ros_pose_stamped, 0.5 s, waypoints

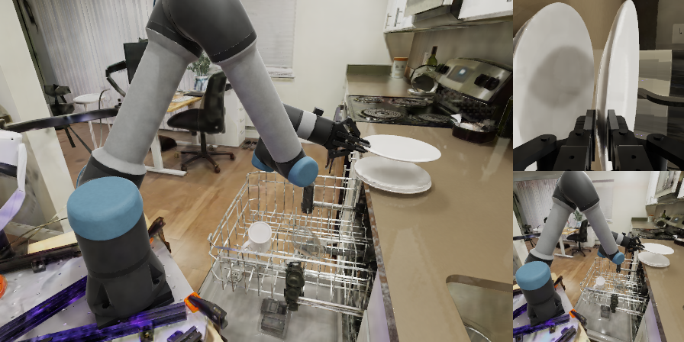R 644 -85 103, 70 -64 -31, 23 -21 95, 8. Camera -28 -493 375, 53 73 -44, 81 -59 0
pose: {position: {x: 0.6436, y: -0.0845, z: 0.1030}, orientation: {x: 0.740, y: 0.328, z: 0.237, w: 0.537}}
gripper: {position: 0.0080}

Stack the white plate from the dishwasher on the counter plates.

pose: {position: {x: 0.6451, y: -0.0862, z: 0.0789}, orientation: {x: 0.757, y: 0.336, z: 0.227, w: 0.512}}
gripper: {position: 0.0002}
